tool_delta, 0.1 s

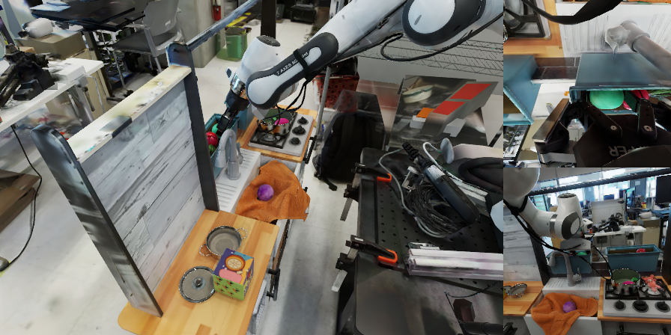R -95 575 857, -41 91 9, -30 -4 -95, 71. Camera 883, 0 66 75, 100 -1 0

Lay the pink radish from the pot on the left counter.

R498503487500498499499
